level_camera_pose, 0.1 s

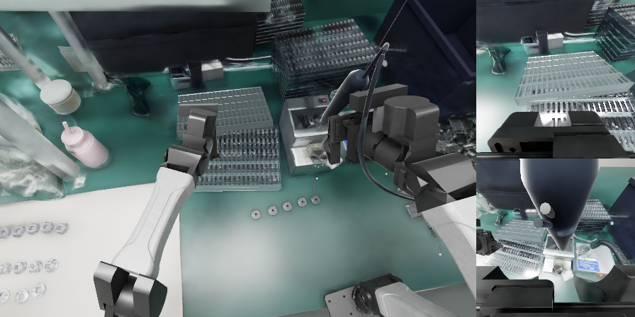R 233 542 284, -22 64 74, 96 2 27, 74. L -90 700 351, 0 72 70, 100 -1 1, 11. Camera 788, 0 91 41, 100 0 0
R558635321478564574596502527074 L477675338500572570600499501011

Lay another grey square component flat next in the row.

R558636321478564574596502527074 L476676338499573569600500502012
